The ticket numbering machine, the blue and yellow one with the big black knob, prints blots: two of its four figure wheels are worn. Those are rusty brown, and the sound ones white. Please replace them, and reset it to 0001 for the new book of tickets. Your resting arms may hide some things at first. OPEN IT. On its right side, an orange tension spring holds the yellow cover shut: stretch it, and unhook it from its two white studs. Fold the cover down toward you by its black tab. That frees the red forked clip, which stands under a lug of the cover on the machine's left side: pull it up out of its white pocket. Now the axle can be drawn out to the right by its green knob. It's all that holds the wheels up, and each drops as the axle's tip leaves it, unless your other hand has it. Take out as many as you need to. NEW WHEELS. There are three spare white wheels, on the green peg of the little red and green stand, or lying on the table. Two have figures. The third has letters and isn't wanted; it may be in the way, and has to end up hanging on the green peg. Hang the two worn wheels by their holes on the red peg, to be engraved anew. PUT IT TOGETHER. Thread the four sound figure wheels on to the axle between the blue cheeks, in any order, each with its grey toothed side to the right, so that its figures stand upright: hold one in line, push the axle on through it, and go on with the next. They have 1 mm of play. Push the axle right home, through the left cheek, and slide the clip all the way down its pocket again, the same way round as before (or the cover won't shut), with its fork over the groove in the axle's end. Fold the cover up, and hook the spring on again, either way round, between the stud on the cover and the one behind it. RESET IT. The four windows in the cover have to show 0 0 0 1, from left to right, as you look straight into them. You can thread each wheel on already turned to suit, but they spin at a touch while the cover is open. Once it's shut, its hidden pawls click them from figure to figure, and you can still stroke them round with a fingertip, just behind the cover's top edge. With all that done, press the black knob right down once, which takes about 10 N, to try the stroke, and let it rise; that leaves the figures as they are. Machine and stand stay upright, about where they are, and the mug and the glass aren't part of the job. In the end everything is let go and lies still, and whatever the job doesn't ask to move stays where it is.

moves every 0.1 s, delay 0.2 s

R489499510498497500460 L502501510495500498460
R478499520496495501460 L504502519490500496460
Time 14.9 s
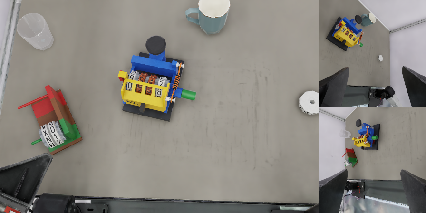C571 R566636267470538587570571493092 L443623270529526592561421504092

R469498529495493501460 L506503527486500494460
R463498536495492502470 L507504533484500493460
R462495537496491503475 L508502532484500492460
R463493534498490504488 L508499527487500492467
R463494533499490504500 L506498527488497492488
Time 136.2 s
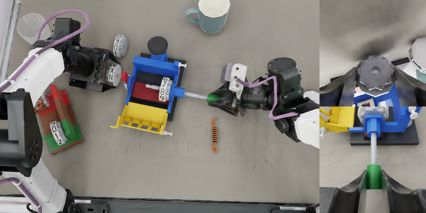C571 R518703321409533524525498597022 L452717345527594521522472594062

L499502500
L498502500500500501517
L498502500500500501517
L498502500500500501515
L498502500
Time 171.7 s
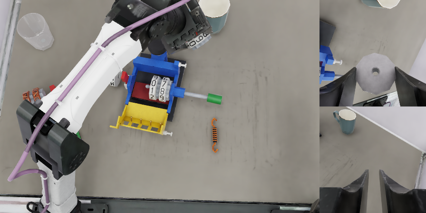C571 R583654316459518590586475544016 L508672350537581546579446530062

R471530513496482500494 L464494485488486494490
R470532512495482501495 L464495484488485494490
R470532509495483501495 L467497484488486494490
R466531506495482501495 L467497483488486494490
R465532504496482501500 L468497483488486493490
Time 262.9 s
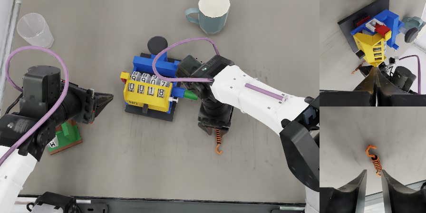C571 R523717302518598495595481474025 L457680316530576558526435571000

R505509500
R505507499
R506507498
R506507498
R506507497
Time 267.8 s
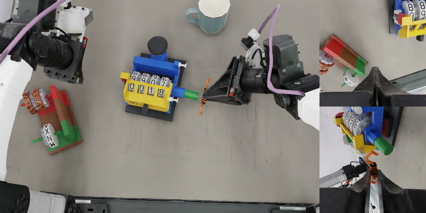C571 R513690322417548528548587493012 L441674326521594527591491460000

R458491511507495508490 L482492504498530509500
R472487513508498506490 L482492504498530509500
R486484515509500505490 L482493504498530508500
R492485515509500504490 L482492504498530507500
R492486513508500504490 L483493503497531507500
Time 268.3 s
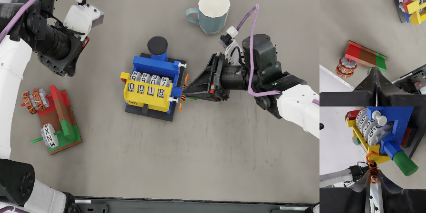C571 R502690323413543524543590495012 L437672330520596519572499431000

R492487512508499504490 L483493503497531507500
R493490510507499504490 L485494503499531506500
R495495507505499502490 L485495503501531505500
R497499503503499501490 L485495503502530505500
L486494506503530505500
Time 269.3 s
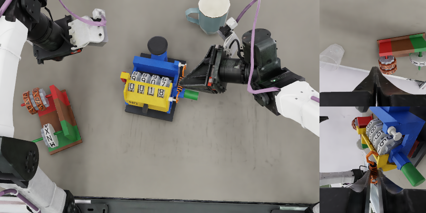C571 R500687327412538528540592501012 L430671338518598512510511401000

L492498503502519503500
L492498503501520503500
L492499504501521504500
L492499503501519503500
L492498501500513502500
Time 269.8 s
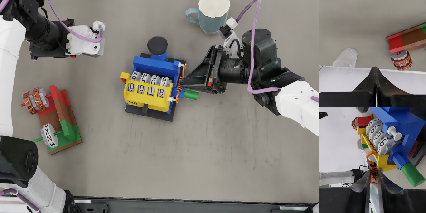C571 R500687327412538528540592501012 L429671340517598512486514402000

L493497499499507501500
L494497498499504501500
L495497497
L495497496
L496497496
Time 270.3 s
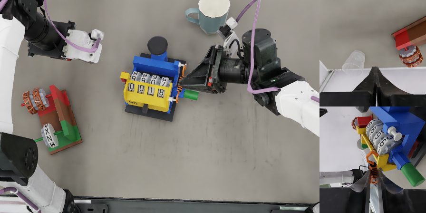C571 R500687327412538528540592502012 L428672341517598511475515404000

L497498496
L499499497
hold
hold
hold
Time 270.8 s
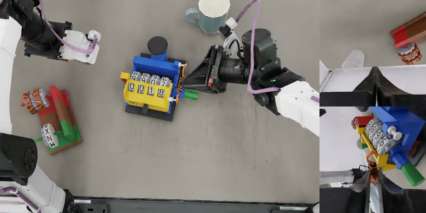C571 R500687326412538527540592502012 L427671340516598510474514404000

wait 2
R496502499501500499490
R492505498501500497490
R492505499501500497490
R494504500501501497490
R498503502501502498490
R501503503501503498490
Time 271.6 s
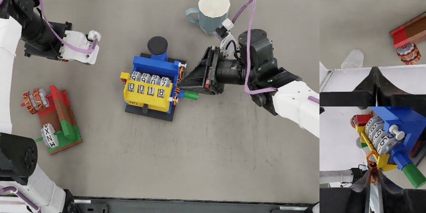C571 R498688325411539525541591503012 L427671340516598510474514404000

R501505504503502498490
R501509504505502498490
R501511503507502498490
R500513503508502498490
R500512501506501498490
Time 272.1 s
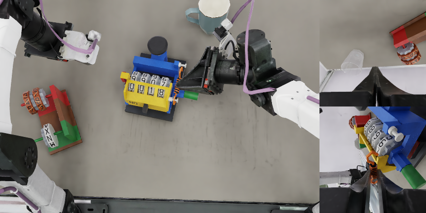C571 R498688327412539528542591505012 L427671340516598510474514404000

R501513499503501498490
R502512498
R502511497
R504509503
R505507509
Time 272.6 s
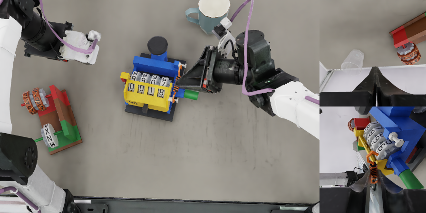C571 R498689327413539529543590509012 L427671340516598510474514404000

R505507509
R505505513
R506499517
R506493519
R505492514
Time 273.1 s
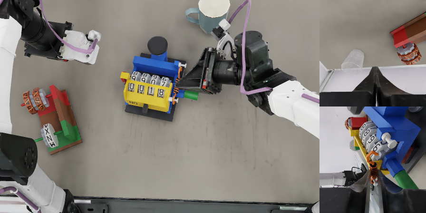C571 R498692329413540528544589508012 L427671340516598510474514404000

R506494514
R507493516
R507492518502503501490
R508491520502503501490
R508492518502503501490
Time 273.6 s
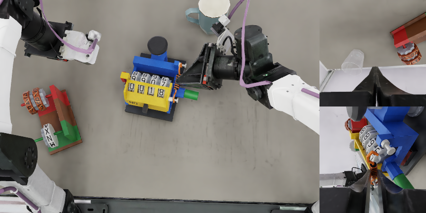C571 R498691331413540527544589508012 L427671340516598510474514404000

R507492517503503500490
R507492515503503500490
R507492515503504500490
R507492515503504501490
R507492515503504501490
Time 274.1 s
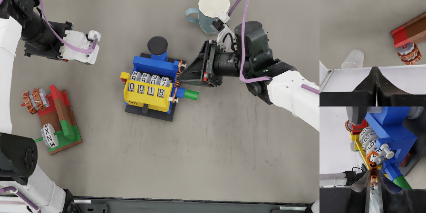C571 R499691331412541526544590508012 L427671340516598510474514404000

R506492514503504501490
R504493510503503501490
R502494507502502501490
R501494505
R501494504
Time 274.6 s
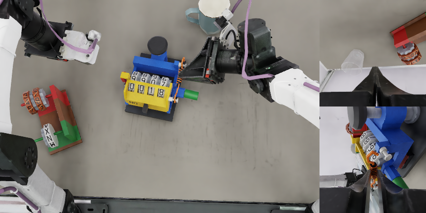C571 R500690334413540528544590508012 L427671340516598510475514404000

R500495503
R500495502
R499496502
R499496502
R499496502
R499496502
R499496502
R499496501
R499497501
R499497501
R499497501
R499497501
R499497500
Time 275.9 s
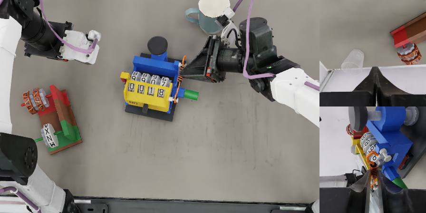C571 R501690335413540529544590508012 L427671340516598510475514404000

R499497500
R499497500
R499498500
R499498500
R499498500
R499498500
R499498500
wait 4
R499502500495500501490
R499506500490500502490
R499509500486499503490
R499513500482499503490
R499514500479499504490
R499515499477499504490
R500513498481500503490
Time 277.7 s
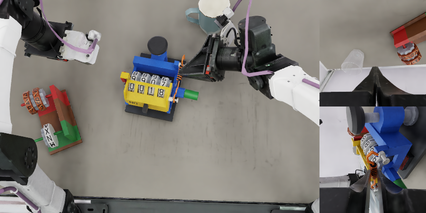C571 R500691336412540526541591501012 L427671340516598510475514404000

R501510498486500502490
R502507498490500501490
R502506497491500501490
R501506494492500501490
R501506491492500501490
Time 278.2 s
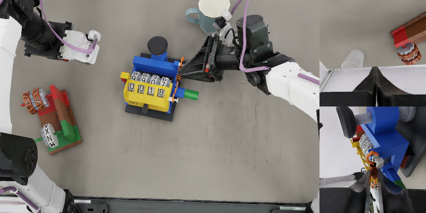C571 R499693336411540522539592493012 L427671340516598510475514404000

R500505488493499500490
R500505485494499500490
R499505482494499500490
R499505479495499500490
R499504479495499500490
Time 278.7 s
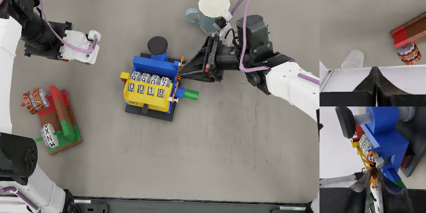C571 R499693336411540522539592491012 L427671340516598510475514404000

R499503481497499500490
R500503484
R500502486
R500502486
R500502486
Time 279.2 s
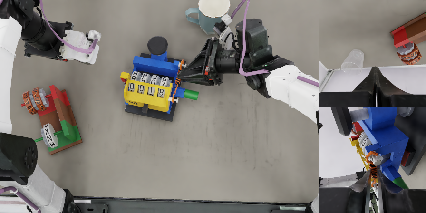C571 R499694334411540522538592488012 L427671340516598510475514404000

R500503487
R500502490
R500502491498497500490
R500502492498497500490
R500502493498497500490
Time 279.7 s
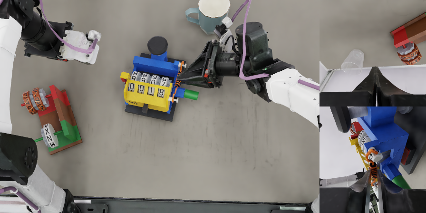C571 R499694332412541523539591488012 L427671340516598510475514404000

R500502493498497500490
R500502493498497500490
R500502494
R500502494
R500502495
R500501497
R500501497
hold
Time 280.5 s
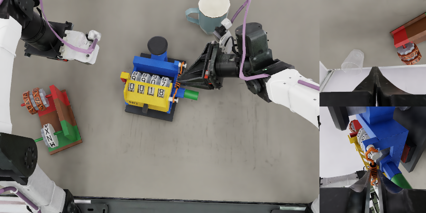C571 R499694331411541521539591486012 L427671340516598510475514404000

hold
hold
hold
R500501500501500500517
R500501500501500500517
R500501500501500500515
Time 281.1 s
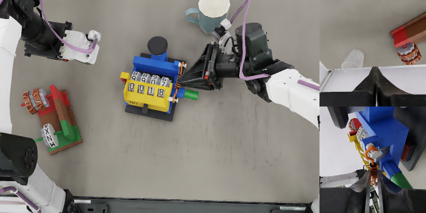C571 R499694331411541520539591487012 L427671340516598510475514404000

R501505503
R501509504499503497500
R501508504499503498500
R501508504499502498500
R512503501499502498500
R524498499499502498500
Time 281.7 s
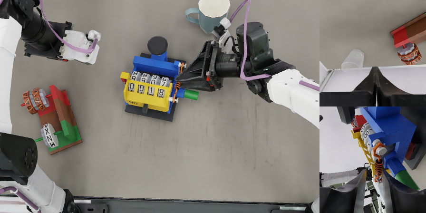C571 R499692330410539519537592489028 L427671340516598510475514404000

R534494495499502498500
R540488491
R538486484499499499532 L515501500499500500500
R535488478498497499532 L530502499498500500500
R533493475496497499523 L540503499497499500500
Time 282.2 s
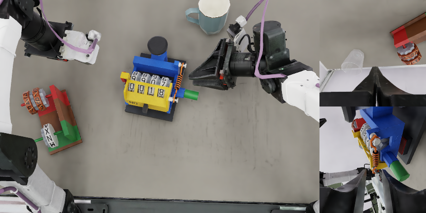C571 R509688330411539524537592489037 L427671340516598510475514404000

R533495471495497499500 L548504500
R535496468495497499500 L547504501497498499500
R534496466495497499500 L543503502498497499500
R534494465495496500500 L544501502499497499500
R534495464495496500500 L546501501499497499500
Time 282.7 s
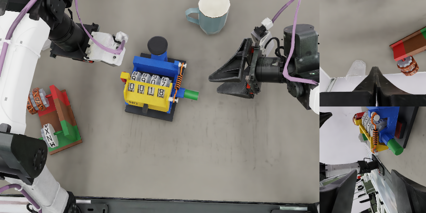C571 R522683323412540525538592490059 L444673339517598506473511404000

R533496464494496500500 L545501501499497499500
R534496462494496501500 L546502501499497499500
R533495461494496501500 L546503501499497498500
R532495460493495502500 L545503500500497498500
R520497468493495502500 L546502499500498497500
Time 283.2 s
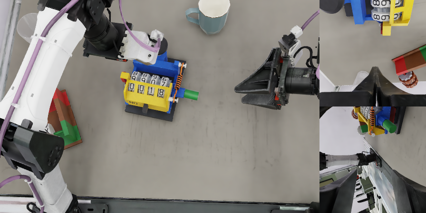C571 R536679314412540527539591491059 L461674339518598505473510404000

R509497476493495503500 L547501500501498497500
R500495484495495503500 L547501502502498496500
R498493490497496503500 L546508502500498497500
R498492494497498503500 L541513501498498498500
R498492496497498504500 L531512503498498498500
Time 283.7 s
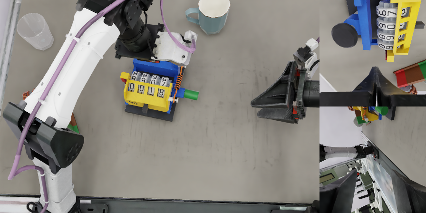C571 R541680307412542523541591489059 L478675338520598504474510404000

R499492497498499503500 L518516502496498500500
R499494498499499502500 L509517501496498501500
R500497499 L506516501496499501500
L506512500496499501500
L505513500496500501500
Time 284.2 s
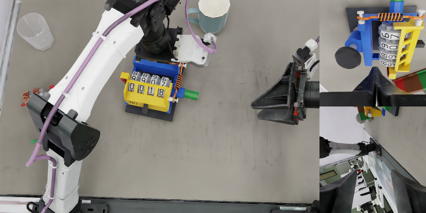C571 R541678305411540520538592488059 L484681338519598500475505403000

R500501502 L505512499497500501500
R500502502 L504511498497500501500
R501502502 L504510498
R501501502 L504513498497500501500
R500501502 L504516498496501501500
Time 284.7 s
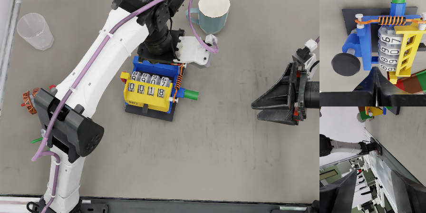C571 R541677305411540520538592488059 L485685339517599498476502403000

R500501502 L504516498496501501500
R501502502 L504514498496501501500
R500502501 L504511498497501501500
R500501501 L504508498
L504506498
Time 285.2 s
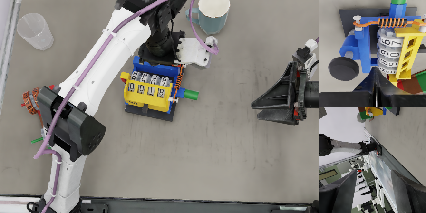C571 R541678305411540520538592488059 L485687338515599496476499403000

L504505498
L504505498
L504504498
L504503498
L503501498
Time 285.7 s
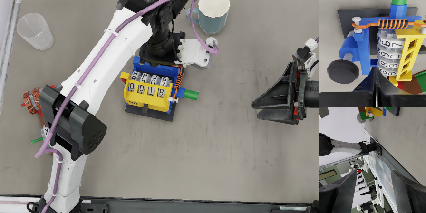C571 R541678306411540521538592489059 L485689338515599495476498403000

L502499499
hold
hold
hold
L500505500
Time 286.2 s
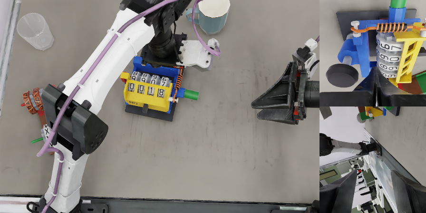C571 R541678306411540521538592488059 L485689338515599494475498403000

L500511499
L500513500
L500509500
L502513504504500497500
L502525505504501497500
L501519504504501498500
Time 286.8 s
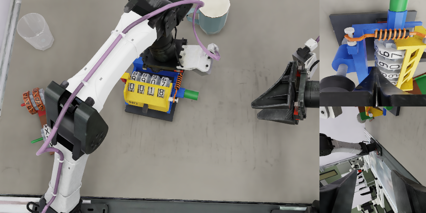C571 R541678306411540521538592488059 L485696337513599491475494403000

L503504507505500497500
L501491504504500497500
L500486502504500498500
L499484500503500498500
L498487494503500498500
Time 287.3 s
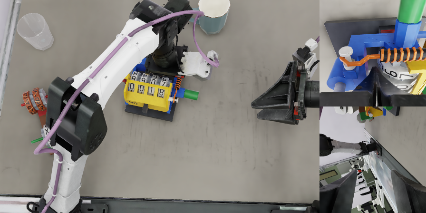C571 R541678306411540521538592488059 L486703338513599491475495403000

L496490489503500498500
L496490489503500498500
L498487491503500498500
L497483489
L496482486
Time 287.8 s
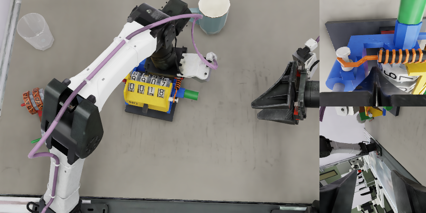C571 R541678306411540521538592488059 L486703338516599494475498403000

L494480478
L493478471
L492480471
L492484472497499502500
L492491474494499503500
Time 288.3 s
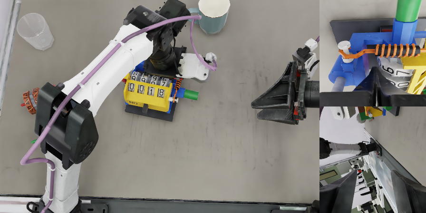C571 R541678306411540521538592488059 L486700337518598500474504404000

L492498477493499503500
L492499478493498503500
L493494485493498503500
L495489492493498503500
L495483493493499503500
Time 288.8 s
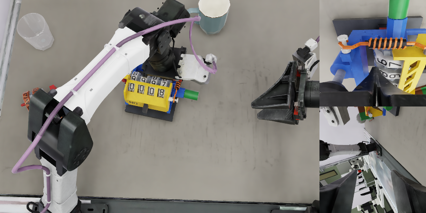C571 R541678306411540521538592488059 L486697336519598501474506404000

L496481495494499503500
L498489501
L500494505
L502498508
L503500511503501499500
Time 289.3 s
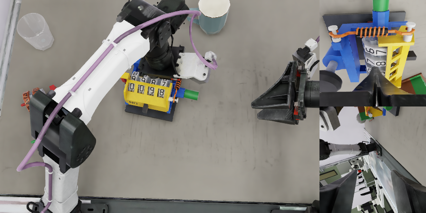C571 R541678306411540521538592488059 L484691331515599492475496403000

L505500513504501498500
L505500514504501498500
L505500513504501498500
L503500510503501499500
L501500507
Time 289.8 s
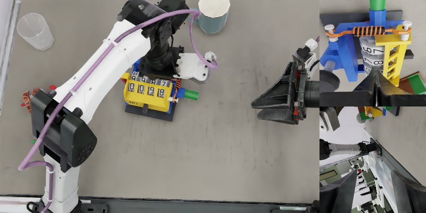C571 R541678306411540521538592488059 L484692331515599492475495403000

L500499506
L500499505
L499500504
L498500503
L498500502
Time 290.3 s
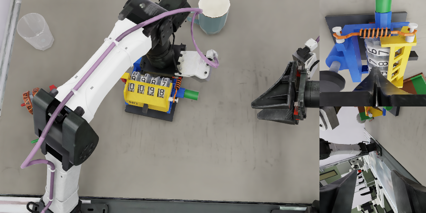C571 R541678306411540521538592488059 L485691333516599493474497403000

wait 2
L508501489
L517502478
L515502479
L511501481
L504496489
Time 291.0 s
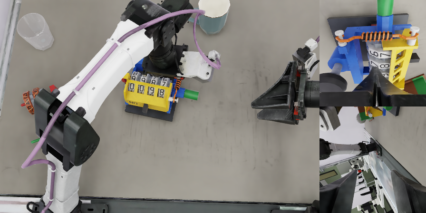C571 R541678306411540521538592488059 L488694331514599493473497404000

L498497494501496499500
L496505494501497499500
L495512493501497499500
L495512493
L496511492498497501500
